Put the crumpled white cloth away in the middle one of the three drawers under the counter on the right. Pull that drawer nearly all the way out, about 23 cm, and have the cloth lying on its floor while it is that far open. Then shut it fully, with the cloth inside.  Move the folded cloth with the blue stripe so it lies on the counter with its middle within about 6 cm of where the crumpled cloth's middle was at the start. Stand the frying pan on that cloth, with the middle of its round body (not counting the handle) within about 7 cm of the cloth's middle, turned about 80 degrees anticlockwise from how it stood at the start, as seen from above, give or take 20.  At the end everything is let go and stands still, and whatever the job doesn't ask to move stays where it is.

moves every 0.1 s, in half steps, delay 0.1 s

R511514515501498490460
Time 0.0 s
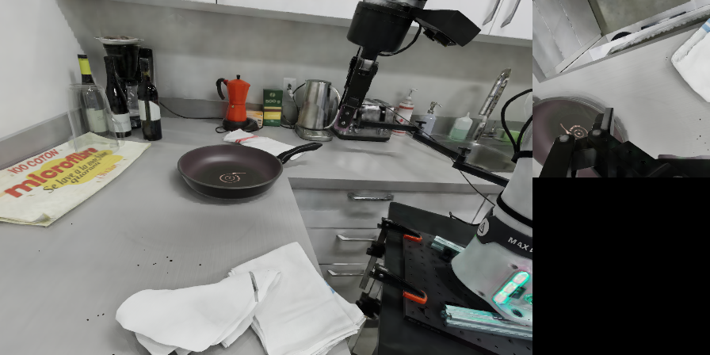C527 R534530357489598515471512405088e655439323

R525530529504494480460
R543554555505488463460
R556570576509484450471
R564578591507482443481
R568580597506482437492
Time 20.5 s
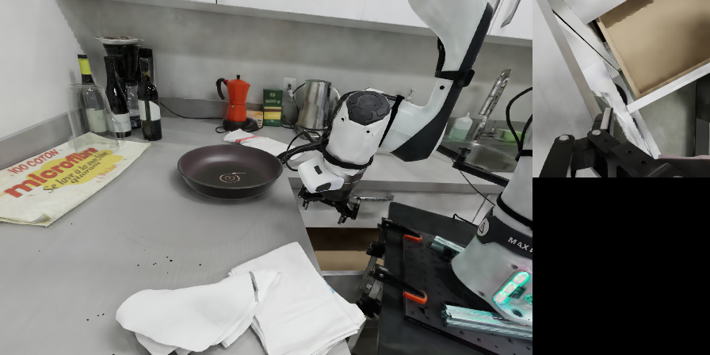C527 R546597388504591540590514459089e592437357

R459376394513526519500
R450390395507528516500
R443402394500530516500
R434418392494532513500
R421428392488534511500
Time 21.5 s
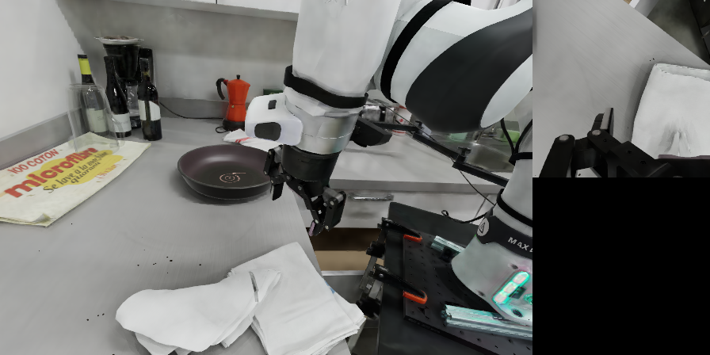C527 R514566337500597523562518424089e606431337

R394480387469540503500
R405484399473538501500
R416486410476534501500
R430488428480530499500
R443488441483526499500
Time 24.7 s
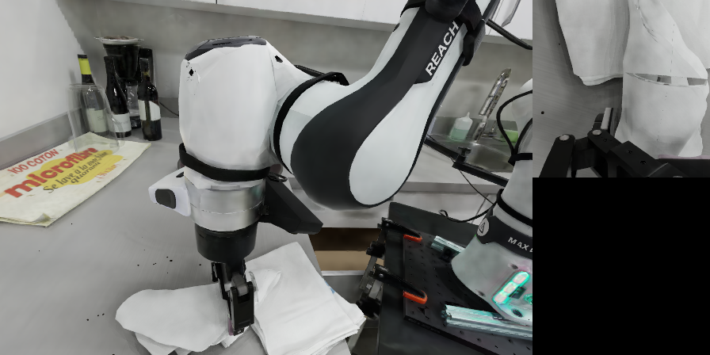C527 R494590313502600499540498408088e573445340

R497526497
R495524496
R495522496
R494520498
R494516498
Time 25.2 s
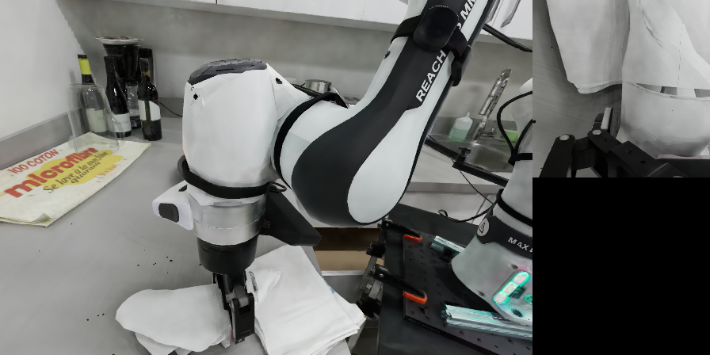C527 R494595313502600499540498408088e571447340

R493512496
R493506496
R493504496
R491502498
R491502498
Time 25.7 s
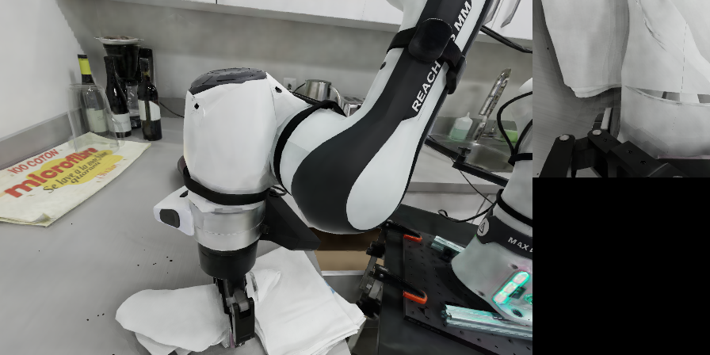C527 R494596313502600499540498408088e569448339

R494502498
hold
hold
hold
hold
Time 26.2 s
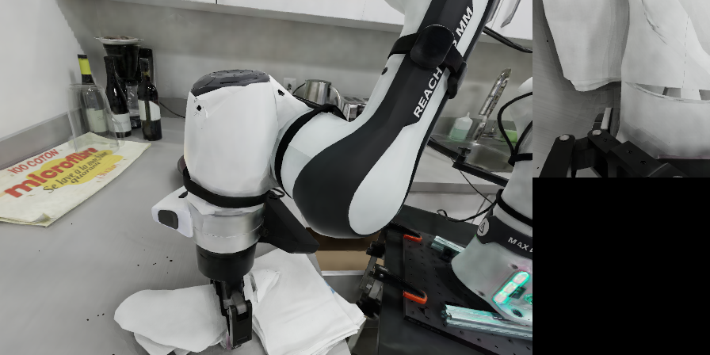C527 R493597312500600499540499408088e569449339

hold
hold
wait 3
R504500501500500500460
R504500501500500500460
R504500501500500500460
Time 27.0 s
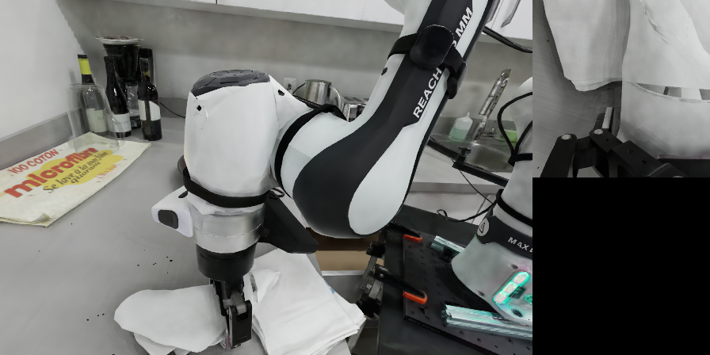C527 R493597312500600499540499408081e569448339

R503498500500500500460
R507502501501500498460
R513512500501500496460
R513514500501500496460
R511512499501500496460
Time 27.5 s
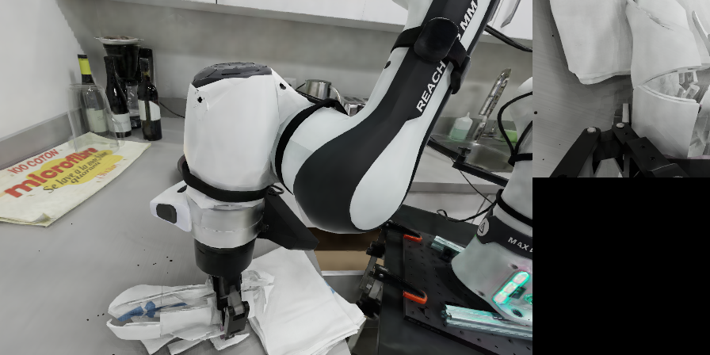C527 R492595312498600499540500408060e570448339

R511512499500500497460
R511512499
R510510498
R510510498
R510510498
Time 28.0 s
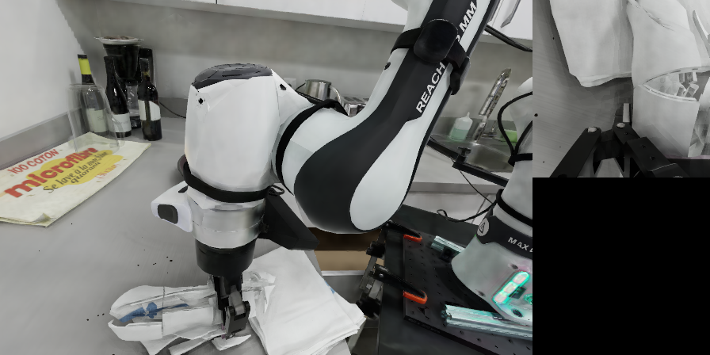C527 R492595313499600499540500408058e570448339

R508510496500500497460
R505508497500500497460
R505508497500500497460
R504508498500500497460
R504466498
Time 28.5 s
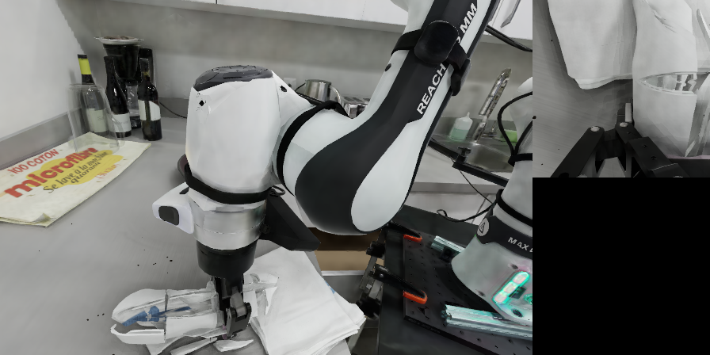C527 R493596313499600499540500408056e570448339

R504426498
R504388498
R503354497
R500334500
R500324503
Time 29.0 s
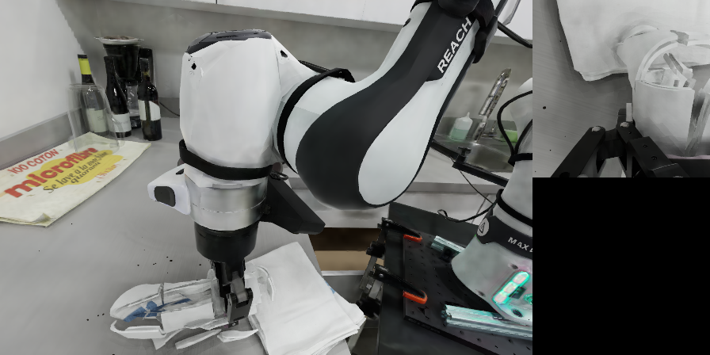C527 R493586312501600500539500408054e576444338

R503366503
R503410500
R504448498
R504472498
R504476498
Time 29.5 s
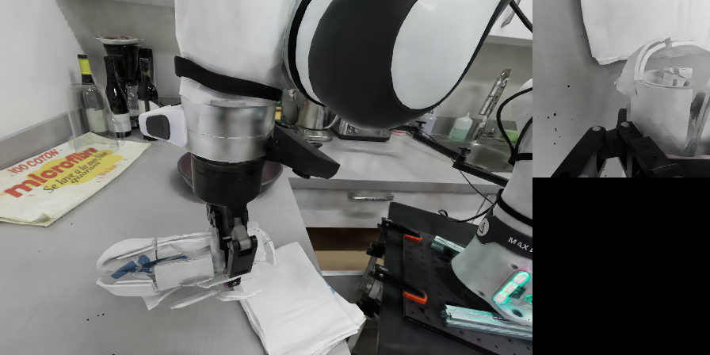C527 R493570313500600501539501408054e587437338

R500474497
R498474499
R498478499
R498484499
R498492499
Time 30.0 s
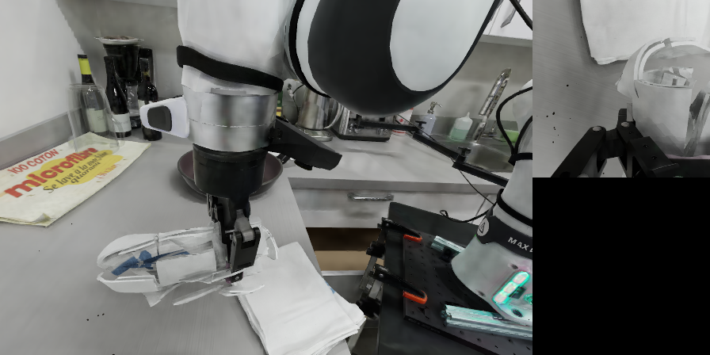C527 R494567313500600499540499408053e589437338

hold
hold
R498504499
R498504499
R498504499
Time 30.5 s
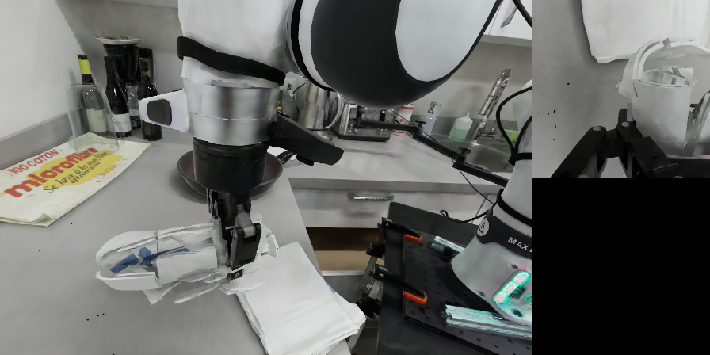C527 R494566312500600499540499408053e589436338

R498504499
R498504499
R498504499
R498504499
R498504499500500500460
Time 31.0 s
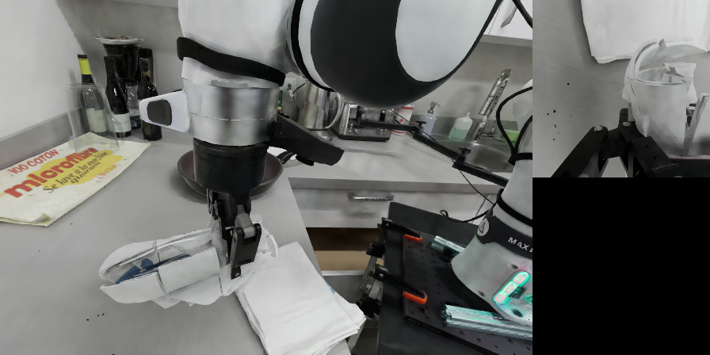C527 R494566312500600499540499408051e589436338

R497502500500500500460
R497500500502500501460
hold
R496500499
R516492521501498498490
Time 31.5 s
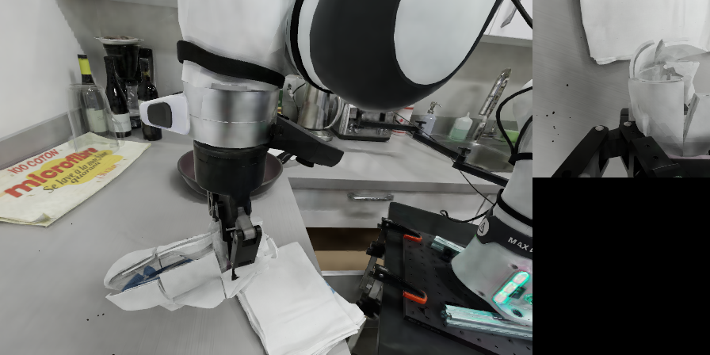C527 R494567312501600499540499408050e589436338

R535484543504496495490
R568472581508494488490
R599458610510492485490
R620456630507494485490
R632458638504496485490
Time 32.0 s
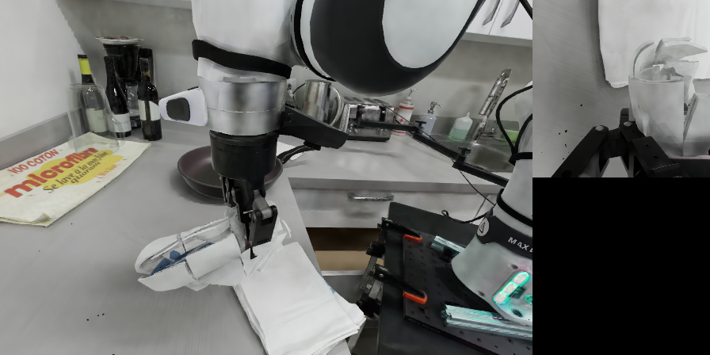C527 R501565323507600502543499410050e594435339

R639470639498498487490
R641482637493500489490
R639494633489504491490
R637502632486506491490
R634508627484506491490
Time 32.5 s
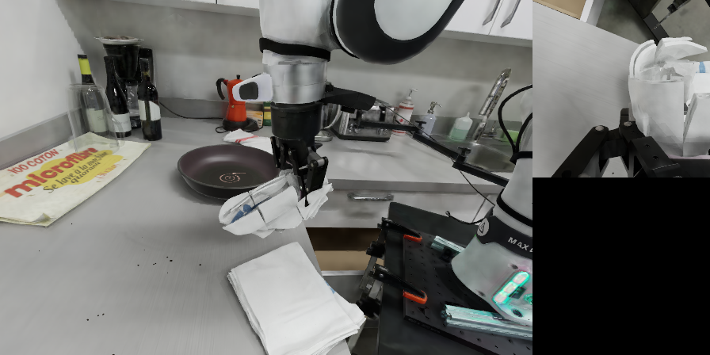C527 R522562350517599500542493410050e609431340

R630512625482508493490
R627516623481508494490
R624520620481510494490
R622528616481510494490
R617534615482510493490
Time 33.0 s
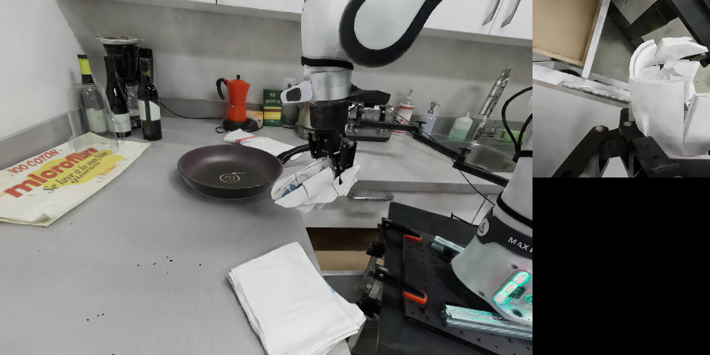C527 R547566378522597487535480409050e616430344

R612550613486510491490
R604564612491510489490
R594588606495508488490
R582604604500508487490
R566622595506508487490
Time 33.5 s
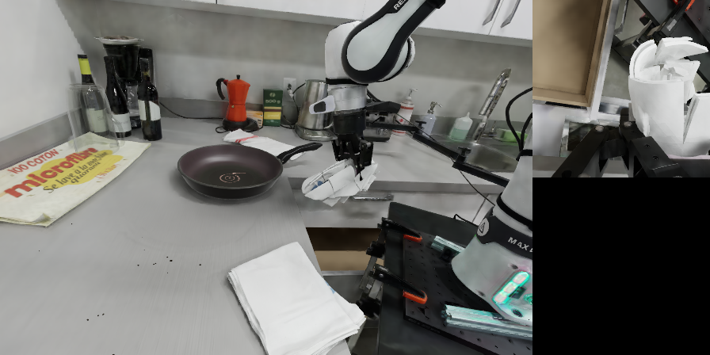C527 R565575396525594478527472408050e612431351

R557634588510508485490
R541646572516508484490
R532654561520508486490
R521660547523508485490
R516662537526508485490
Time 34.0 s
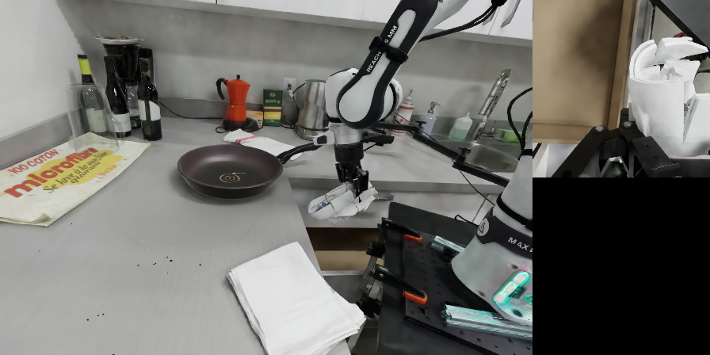C527 R575601409530594484518478404050e592442368

R511660533526508485490
R507658532527508486490
R506656534526506488490
R509656536525506489490
R510654540523504491490
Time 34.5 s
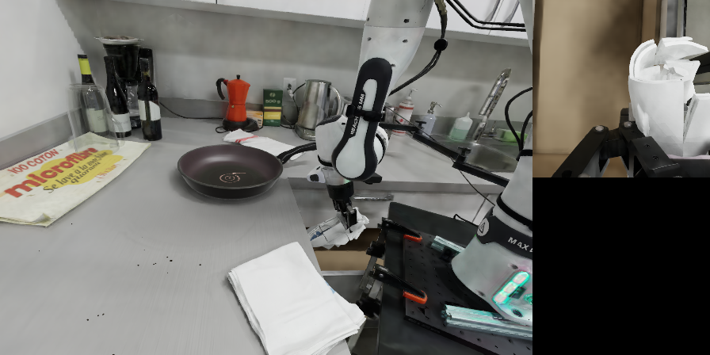C527 R576626411535593494512489401050e572459378

R512652542522504492490
R512648544518504494490
R512644544515504497490
R512640547511504499490
R512638547509504502490
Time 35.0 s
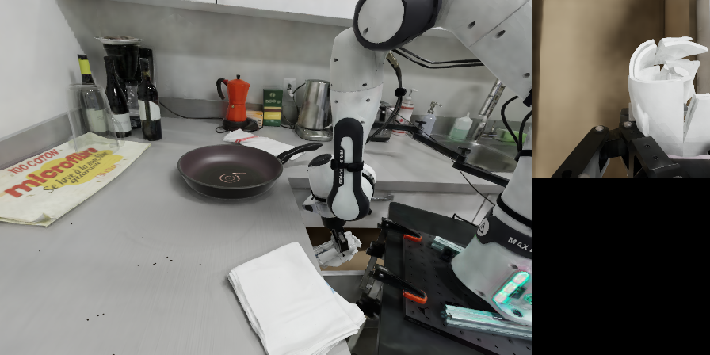C527 R579654416539592501509497400050e557487384

R512634544506504505490
R510632540504506508490
R507620535501506508490
R503608531501504508490
R498590524502502507490
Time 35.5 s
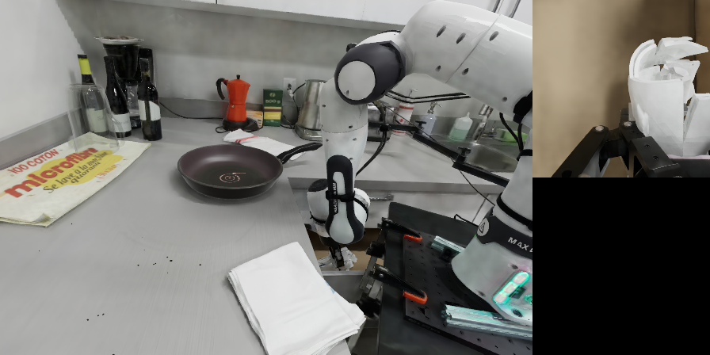C527 R582674421538592501507499400050e557507390

R494574519502500507490
R492562512
R489556507
R489542504
R489532501
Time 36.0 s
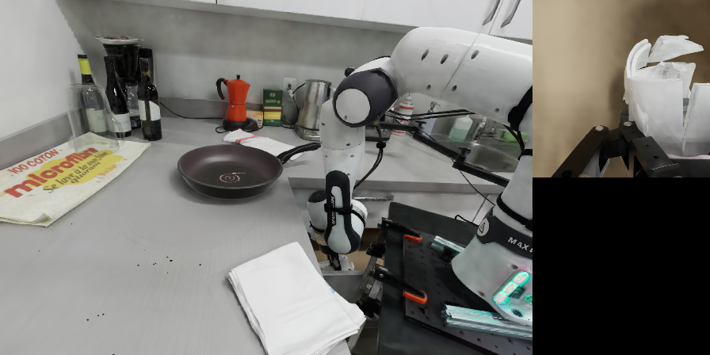C527 R583684424537593502507499400050e559517393

R487528500
R488526498
R490524497
R490524497
R490522497
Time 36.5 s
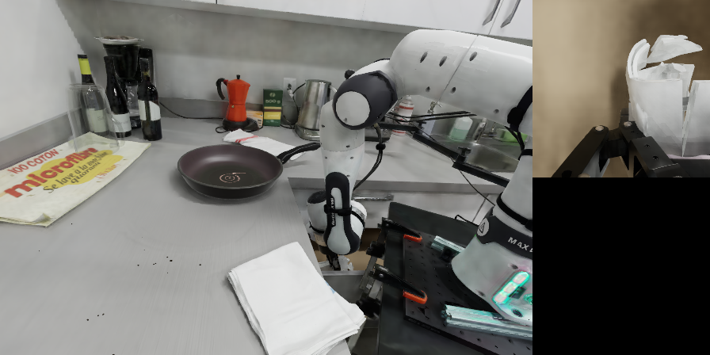C527 R583685424537593502507499400050e559519393

R490522497
R491522495
R491522495
R491522495
R491522495
R491522495
R491520495
R491520495
R491520495
R491520495500502503535
R491520495500502503535
R491520495500502503535
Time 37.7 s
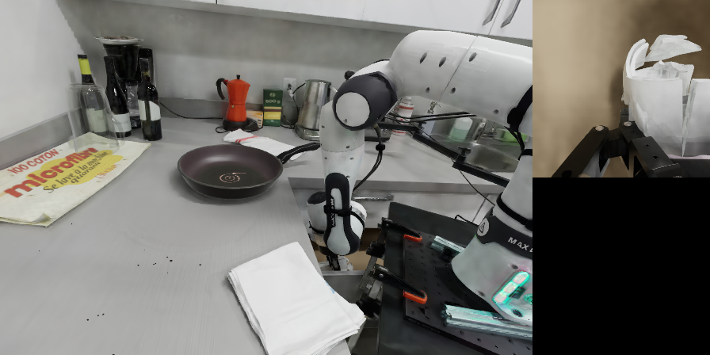C527 R583686424537593502507499400054e559519393

R494514498500502503526
R499504504502502501517
R502496507502502501507
R502492507
R502490504
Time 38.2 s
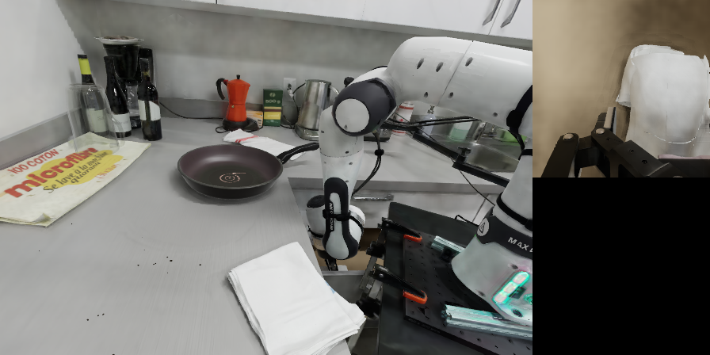C527 R582689423535594502507499400085e560522393

R502490501
R500490500
R500490500
R501492498
R501492498
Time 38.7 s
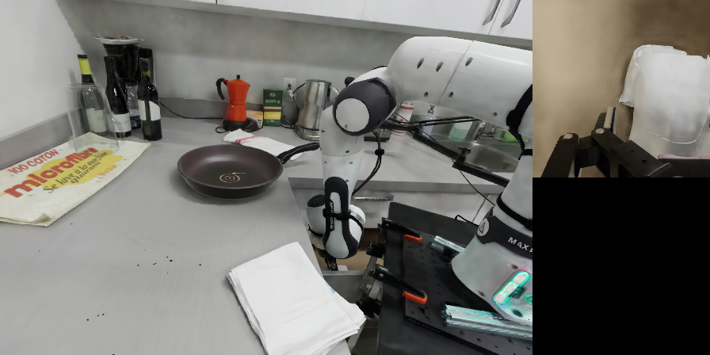C527 R582689424535594502506500400085e560522393

R504494495
R505494497
R494450492
R482406490497500503500
R467370474494498508500
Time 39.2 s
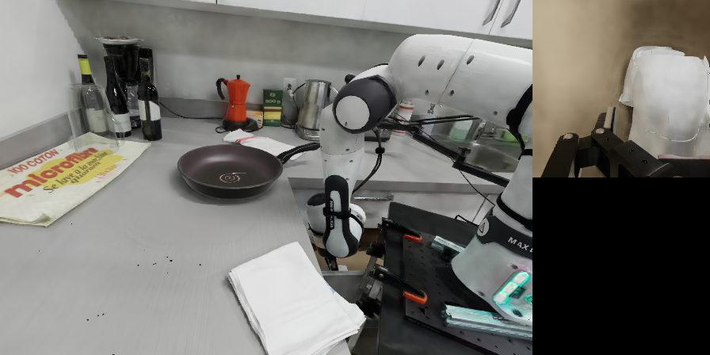C527 R581686424535594501506500400085e560518393

R458350457488498511500
R452346433480496514500
R452348415475496518500
R454352409470496519500
R460354411470494519500
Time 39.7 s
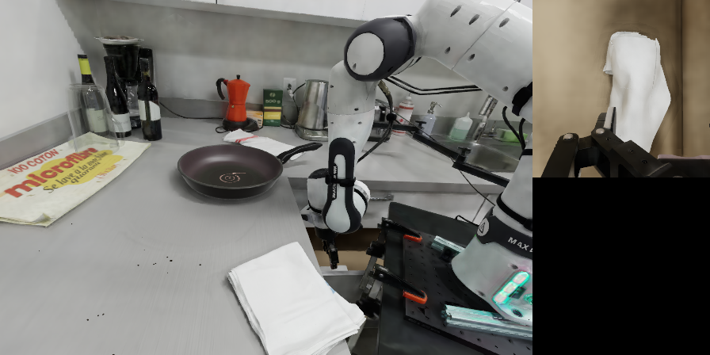C527 R571661414526596493505492400085e563493394

R475392440477494515500
R492430467485494508500
R502466486492494504500
R501490493494494500500
R498500496497494500500
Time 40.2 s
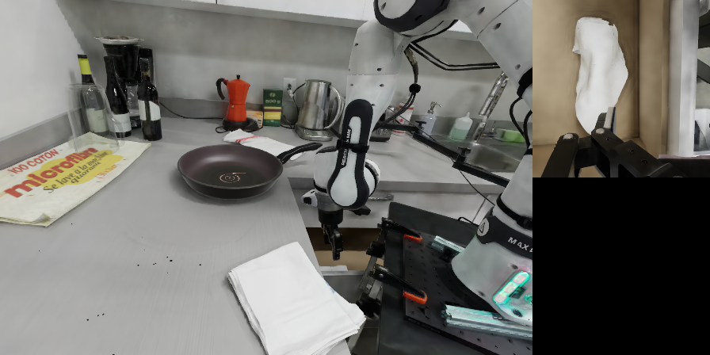C527 R568647407520597486506484401085e572477396

R496502499497494500500
hold
R499502504
R499502507
R498502506
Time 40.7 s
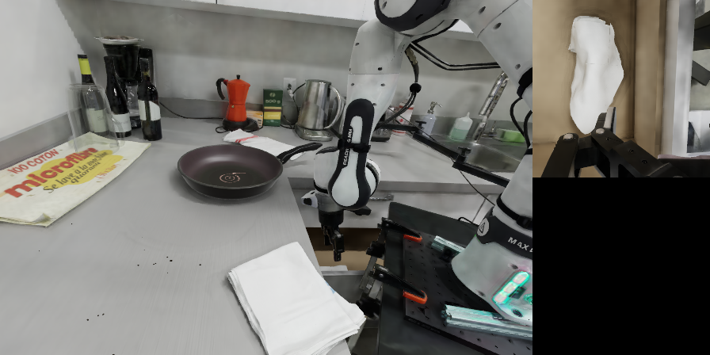C527 R568647406521597485508483402085e573477396

R495502506
R496502505
R496502502
hold
hold
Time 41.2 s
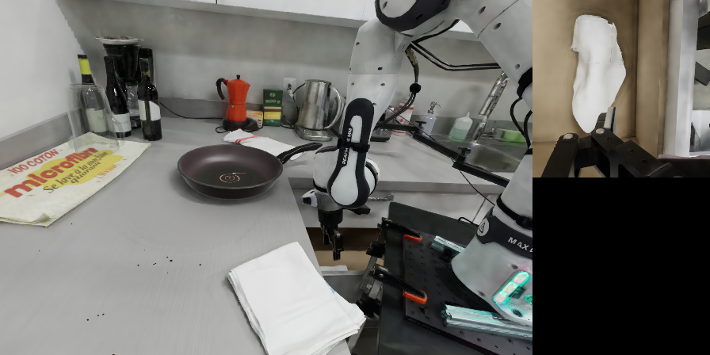C527 R568647407520597485509483402085e573477396

hold
hold
R494500485493508499460
R489498470486516501460
R481496458480524502460
R478494452475530502460
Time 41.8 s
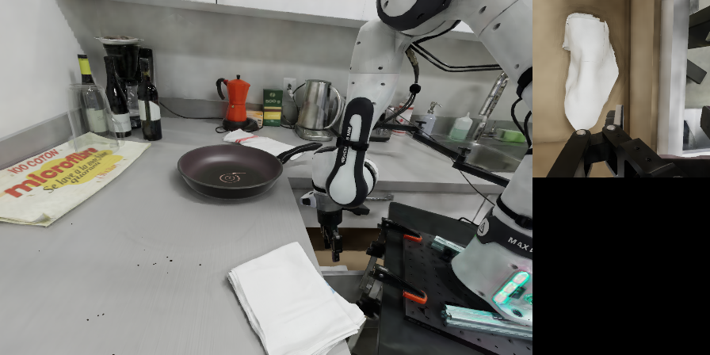C527 R567647403520596479505477403062e576477399

R475492450475534502460
R473492448472534502460
R473496446472534502460
R473500443472532502470
R471516439473532504481
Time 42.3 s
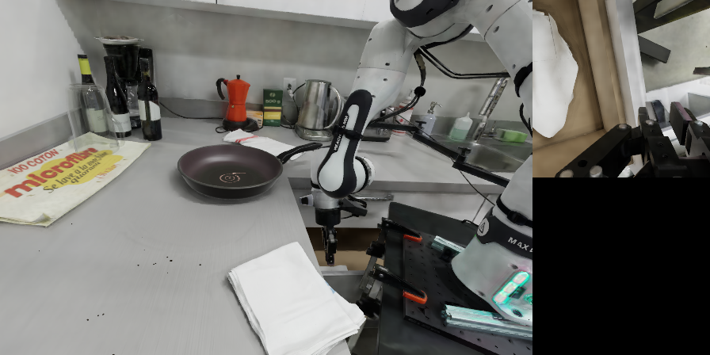C527 R563645394514591461488463408015e585477405

R470528433475534502491
R475558442486526501500
R481582455497518500500
R485596477508510499500
R488600492515506497500
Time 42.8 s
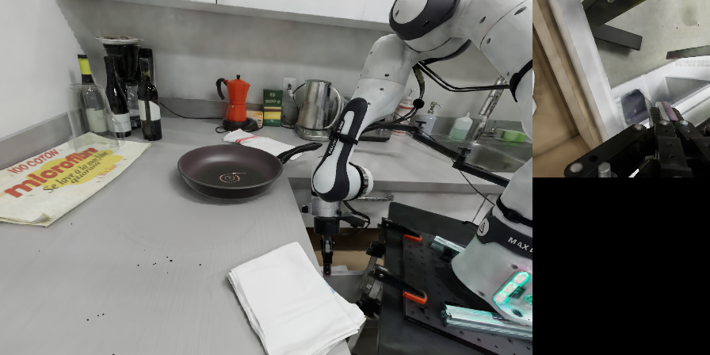C527 R559650385507586450477453415001e588485410

R494580513517504496500
R497556529518502494500
R499534554525502495500
R500520574534500494500
R503514589544498495500
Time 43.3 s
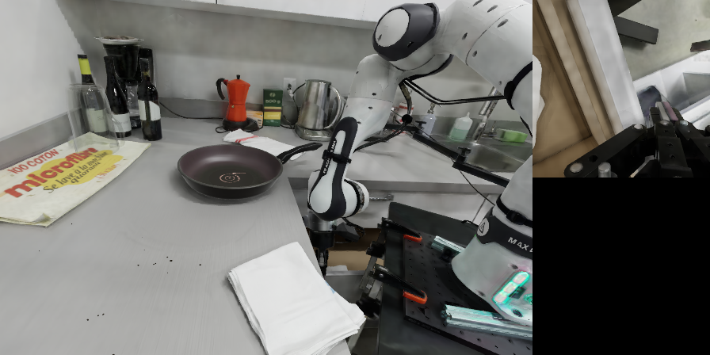C527 R557661387508590458476461411000e580493408

R504512616554496496500
R504506634561494496500
R503500642562494498500
R505496640564494499500
R506494636562494498500
